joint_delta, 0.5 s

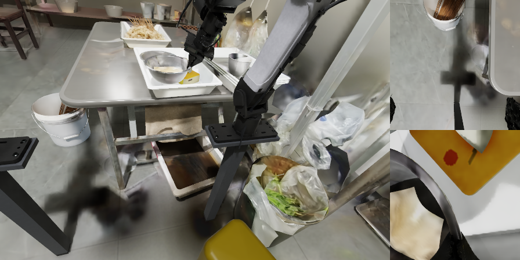R joints 14 77 48 -38 -11 33, 282 -206 99, 32 27 -91, -24 -91 -35, 4. L joints 13 77 98 -85 6 10, 271 358 312, 45 0 -90, 2 -100 1, 94. Camera -334 -31 342, 71 -28 -64, -26 -96 13

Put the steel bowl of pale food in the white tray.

R497538464571488496496 L500500500500500500501
